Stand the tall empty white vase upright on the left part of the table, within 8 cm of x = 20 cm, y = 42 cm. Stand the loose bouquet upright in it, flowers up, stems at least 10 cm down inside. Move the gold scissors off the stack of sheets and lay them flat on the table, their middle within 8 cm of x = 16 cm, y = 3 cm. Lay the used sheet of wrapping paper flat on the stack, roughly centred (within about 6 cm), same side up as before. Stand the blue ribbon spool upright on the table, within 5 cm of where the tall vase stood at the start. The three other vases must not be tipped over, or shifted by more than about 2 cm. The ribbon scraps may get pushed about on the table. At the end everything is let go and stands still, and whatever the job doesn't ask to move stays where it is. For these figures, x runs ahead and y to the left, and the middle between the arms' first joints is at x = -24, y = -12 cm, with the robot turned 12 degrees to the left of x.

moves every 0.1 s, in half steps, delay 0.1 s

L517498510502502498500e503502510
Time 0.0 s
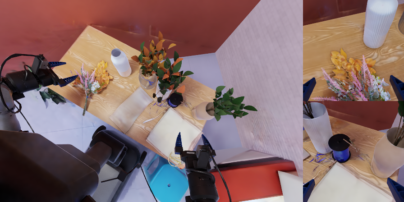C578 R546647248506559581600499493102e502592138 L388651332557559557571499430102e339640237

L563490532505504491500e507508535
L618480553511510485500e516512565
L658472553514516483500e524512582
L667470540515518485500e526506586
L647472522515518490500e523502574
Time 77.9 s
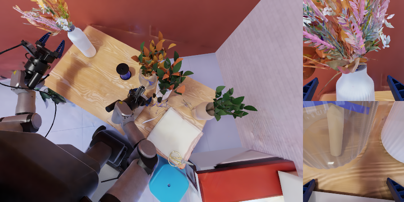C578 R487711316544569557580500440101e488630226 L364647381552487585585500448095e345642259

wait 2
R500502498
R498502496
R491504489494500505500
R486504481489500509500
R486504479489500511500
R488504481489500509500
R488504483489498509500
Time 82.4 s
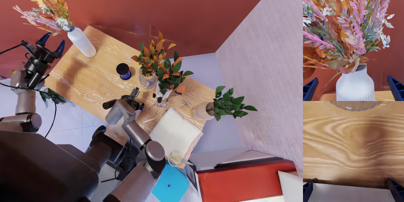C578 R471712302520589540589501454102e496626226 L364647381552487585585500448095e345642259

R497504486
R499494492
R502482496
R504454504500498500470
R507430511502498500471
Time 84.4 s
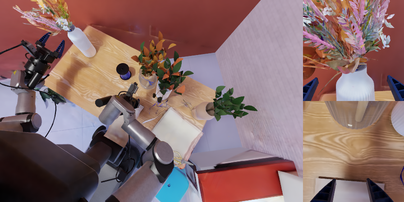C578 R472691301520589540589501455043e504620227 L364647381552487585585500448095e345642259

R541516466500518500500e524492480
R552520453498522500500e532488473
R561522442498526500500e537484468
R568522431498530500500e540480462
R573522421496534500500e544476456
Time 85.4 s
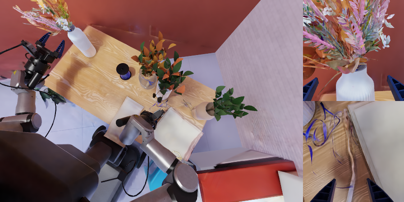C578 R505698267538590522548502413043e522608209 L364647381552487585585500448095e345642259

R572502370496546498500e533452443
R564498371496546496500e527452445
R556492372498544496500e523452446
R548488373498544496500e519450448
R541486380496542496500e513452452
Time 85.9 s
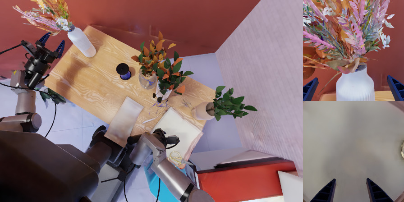C578 R523697236545589504507501400043e530596195 L364647381552487585585500448095e345642259

R534484390498538496500e510456457
R527482403497534494500e506460461
R520482414497528494500e503466468
R511486431498524496500e501470474
R507490447498518498500e500478482
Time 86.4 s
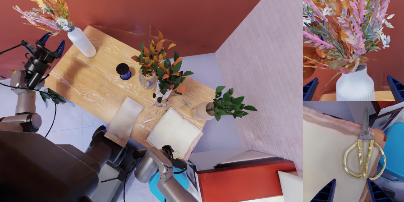C578 R530692212548587488475501403043e532586185 L364647381552487585585500448095e345642259

R503494468500510500500e501486488
R500498484e499494494
R497500492
R498502496
R498502496
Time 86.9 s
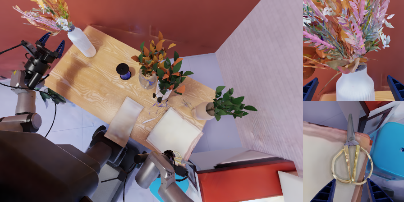C578 R531691206548587485469501405043e532583183 L364647381552487585585500448095e345642259

R500502496
R500502496
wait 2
R504508498
R508516495
R512522495
R512526495
R514526495
R511526493
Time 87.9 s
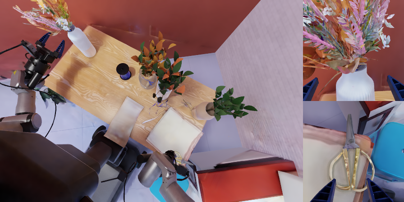C578 R534696205548587485469501405043e532585183 L364647381552487585585500448095e345642259

R508516495
R506516495498500500500
R510522497
R512526495
R513526493
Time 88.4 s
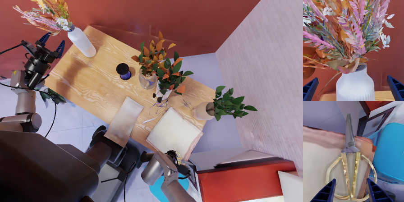C578 R537701204548587484468500405043e531587183 L364647381552487585585500448095e345642259

R510520495
R510520495
R510524497
R512524495
R510522495
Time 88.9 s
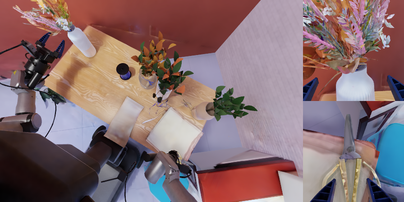C578 R540707203548587484468500405043e531590184 L364647381552487585585500448095e345642259

R510522495
R506516495
R504510498
R500506500498500500460
R498504500498500500460
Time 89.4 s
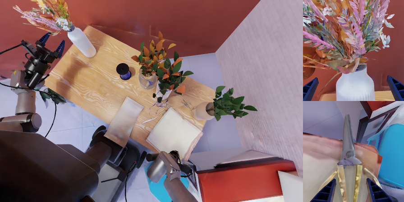C578 R542710202548586484468500405036e530592184 L364647381552487585585500448095e345642259

R498502500500500500471
R498502502500500500471
R498502502500500500471
R496494502
R496488502
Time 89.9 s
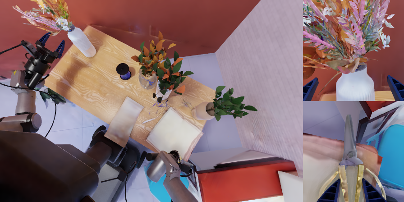C578 R542711202548586483468500405029e530592184 L364647381552487585585500448095e345642259

R491472513500496502490
R488460523500492500490
R474448545502484500490
R463440558502478500490
R453436575502472500490
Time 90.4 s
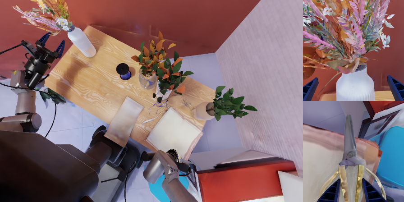C578 R538702207549586487476499403029e531588185 L364647381552487585585500448095e345642259

R448438581502470500490
R442438586502468502490
R442438586502468502490
R449444577504472502490
R456452567504476502490
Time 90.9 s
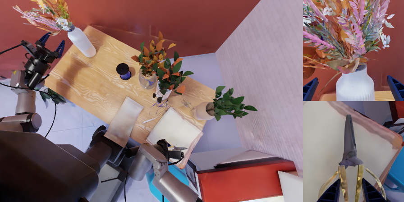C578 R525686225551586500503498400029e532586192 L364647381552487585585500448095e345642259

R470466547502484500490
R479476534502488500490
R490488517500494500490
R495494509
R499498506
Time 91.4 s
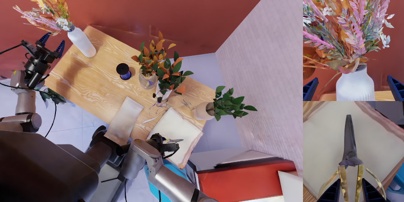C578 R519680233550586506513499401029e532586197 L364647381552487585585500448095e345642259

R500498504
R500498504
R500498504
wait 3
R498502502e500500500
R495506511500494502490e498504504
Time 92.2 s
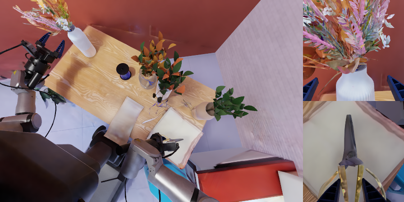C578 R519680234550586506514499401029e532587198 L364647381552487585585500448095e345642259

R488512521498486504490e499506508
R483516532494482505490e496512517
R476522541495476507490e494518525
R469526553495472509490e493518529
R464528560493468509490e489522535
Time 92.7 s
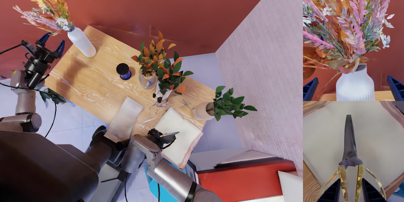C578 R514684241545589510530496405029e531589201 L364647381552487585585500448095e345642259

R456528569495462509490e488526537
R449528575497458508490e484526540
R443530578495456509490e482526544
R438528584497454508490e479526548
R432524589499452508490e476524547
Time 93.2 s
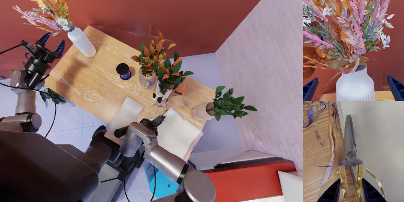C578 R502691260531593520564494424029e527596212 L364647381552487585585500448095e345642259

R426520588499448508490e472524547
R422516590501448508490e470522547
R418514588505448508490e468522547
R416510587507448505490e466520547
R414504583507450505490e462518546
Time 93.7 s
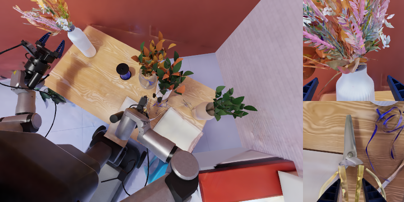C578 R482696282512594531593500464029e520602224 L364647381552487585585500448095e345642259

R411500581509450505490e462516544
R415496577510452503490e462514542
R416494568510456501490e460514540
R420492564510458501490e461512536
R423490558510460503490e465510532
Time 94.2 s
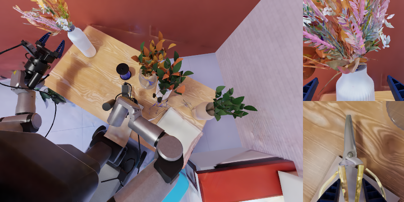C578 R459696301494592540600503509029e510605234 L364647381552487585585500448095e345642259

R433488551512466503490e468506527
R440488544512472501490e470506523
R447490535510476499490e472506521
R457490528508480499490e477504516
R468492519506486501490e485502512
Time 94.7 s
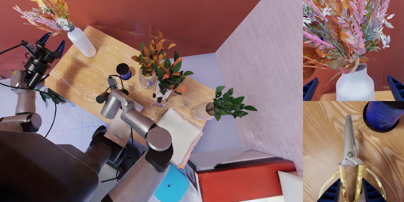C578 R444693312481588545593501537029e503607240 L364647381552487585585500448095e345642259

R481496512502492502490e491502507
R492498505e494500503
R498498504
hold
hold
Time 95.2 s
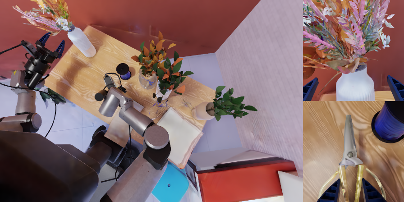C578 R441692314479587545591500542029e501608242 L364647381552487585585500448095e345642259

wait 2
R499510506
R501520512
R503518506
R502522504
R501528508
R503532508
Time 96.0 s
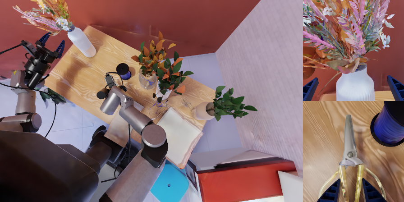C578 R441696318478586545591500542029e499609243 L364647381552487585585500448095e345642259

R505528508
R503526506
R503524506
R502518502
R502516500500502500490
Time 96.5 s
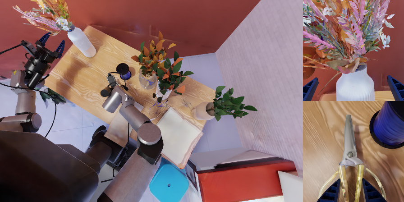C578 R441701320478586545591500542029e495611243 L364647381552487585585500448095e345642259

R502518500
R500520500
R502518500
R500516500
R502516500
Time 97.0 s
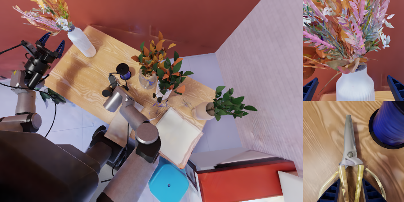C578 R441705321479586546591500542029e493613243 L364647381552487585585500448095e345642259

R500514500
R502514498
R500512498
R500514498
R500514500
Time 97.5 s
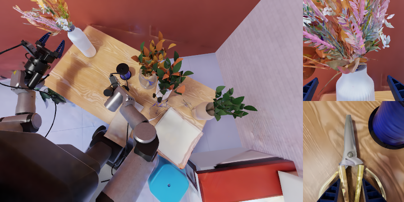C578 R442707322479586546591500542029e491614244 L364647381552487585585500448095e345642259

R502512498
R502512498
R500514496
R500514496
R500514496
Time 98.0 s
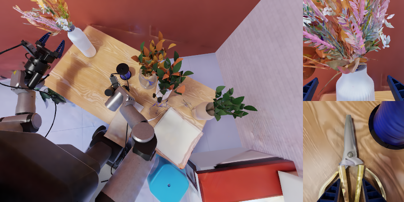C578 R442710323479586546591500542029e490614244 L364647381552487585585500448095e345642259

R500510496
R500506496
R500504496
R500504496
R500504496
R500504496
hold
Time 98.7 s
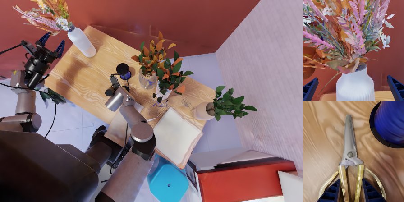C578 R442711322479586546591501542029e489615244 L364647381552487585585500448095e345642259

hold
hold
R500500500500500500514
R500500500500500500512
R500500500500500500510
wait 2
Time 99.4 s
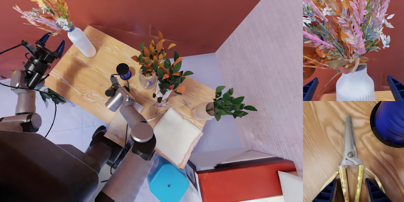C578 R442711322479586546591501542040e489615244 L364647381552487585585500448095e345642259

hold
R502492498
R502484498
R506466497
R506452497
R506446497
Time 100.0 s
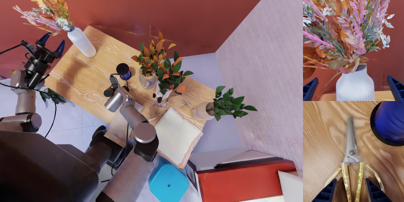C578 R442707321479587545591501542040e492613243 L364647381552487585585500448095e345642259

R506446497
R506458499
R504470500
R502486500
R502494502
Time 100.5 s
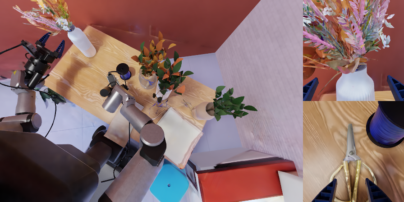C578 R442697320479586545591500542040e498609243 L364647381552487585585500448095e345642259

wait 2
R502498502
R502498502
hold
R507492491502498498500
R510484483504496496500
R522472460507494493500
R528462441509490491500
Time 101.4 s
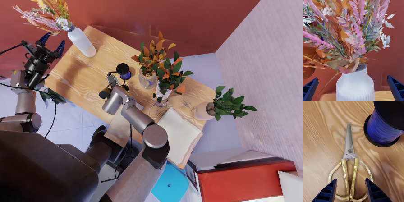C578 R444694318480586548590497543040e502607241 L364647381552487585585500448095e345642259

R536452420511488489500
R540442414515486488500
R541442408513486487500
R541442408513486487500
R528464433509490491500
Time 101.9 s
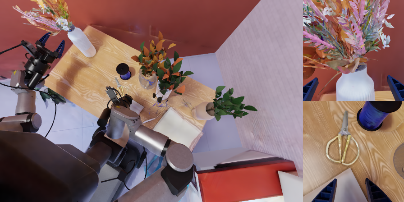C578 R455679299484581556584481551040e518601227 L364647381552487585585500448095e345642259

R518488456504494496500
R511494471504494496500
R513494471506494495500
R511496469504496496500
R511498469504496496500
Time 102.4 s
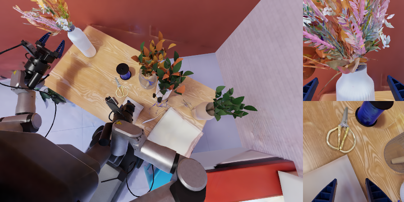C578 R460674289485578561580473554040e525598217 L364647381552487585585500448095e345642259

R511496473504494496500
R508500479
R508502479504496496500
R510504475505494493500
R513510467503494494500
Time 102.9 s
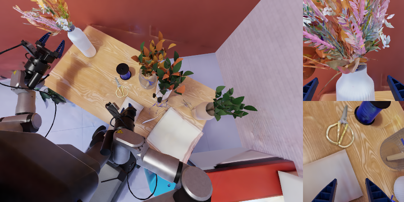C578 R463673284486576563576468556040e527596211 L364647381552487585585500448095e345642259

R513508469505494493500
R511508467504494496500
R511508467504494496500
R513508471505494493500
R511510467503494494500
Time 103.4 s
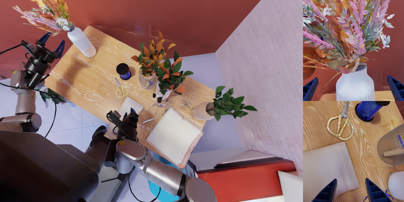C578 R467674278487573567571460557040e529596203 L364647381552487585585500448095e345642259

R511512467503494494500
R511512469506494495500
R511512469504494496500
R513512467503496494500
R513510469505494493500
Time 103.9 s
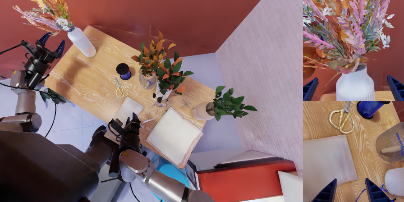C578 R470675271487569571566452558040e530595194 L364647381552487585585500448095e345642259

R511514467504494496500
R510512477
R508512475502496496500
R505510473505494493500
R509516465505494493500
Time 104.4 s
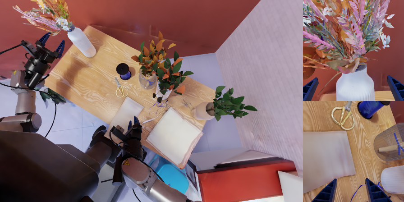C578 R472676267487566574561447559040e530594188 L364647381552487585585500448095e345642259

R507516465505494493500
R509518465503496494500
R507514465503494494500
R507512471503494494500
R501516472504496496500
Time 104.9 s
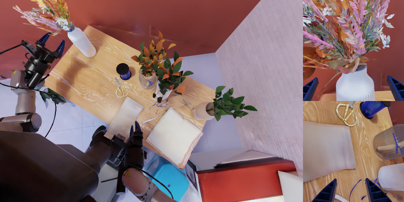C578 R474678259487562578554439558040e529594180 L364647381552487585585500448095e345642259

R495516470505494493500
R493518465503494494500
R493518467503494494500
R493518467505494493500
R493518467505494493500
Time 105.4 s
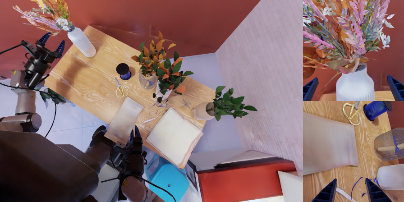C578 R474681253486557581546432557040e528595175 L364647381552487585585500448095e345642259

R495516474504496496500
R492514477504496496500e488510475
R488514475506494495500e485514473
R487516471506494495500
R487516473505494493500
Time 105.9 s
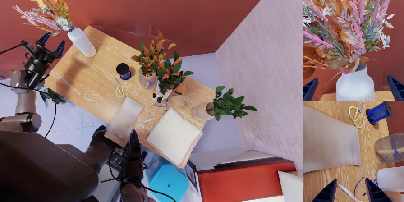C578 R472683247485553583540426554040e525598170 L364647381552487585585500448095e345642259

R485516471503494494500
R485518469503494494500
R487516473506494495500
R487516473506494495494
R487516473505494493494e482514478
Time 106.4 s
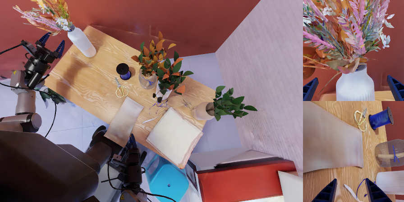C578 R469686242483549586533421552039e522602168 L364647381552487585585500448095e345642259

R485516471505494493500e482514476
R487516471505496493500
R487516473505494493500
R483516471506494495500
R485514473504494496500
